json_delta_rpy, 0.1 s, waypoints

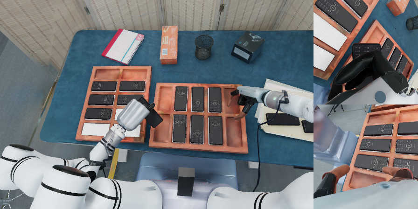R 342 -174 147, -41 62 -67, 91 23 -34, 65, tips -6 81 134, -13 139 147, -18 83 83, -33 84 73, -48 86 62. L 327 166 158, 49 -25 -84, 50 -71 50, 54, tips 11 86 127, 27 131 147, 33 80 94, 46 78 77, 62 74 66. Camera 3 2 889, 43 15 -89, 9 -99 -12

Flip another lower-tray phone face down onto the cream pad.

{"right": {"position": {"x": -5.5, "y": 41.6, "z": 14.7}, "rotation": {"roll": 8.8, "pitch": 5.3, "yaw": 4.3}, "grip": 0.71, "thumb": {"thumb_x": 0.0, "thumb_y": 0.9, "thumb_z": -0.7}, "index": {"index_x": -0.1, "index_y": -0.8, "index_z": 0.0}}, "left": {"position": {"x": -7.7, "y": -30.9, "z": 23.1}, "rotation": {"roll": 2.0, "pitch": -8.7, "yaw": -11.1}, "grip": 0.33, "thumb": {"thumb_x": 0.0, "thumb_y": -0.1, "thumb_z": 0.1}}}
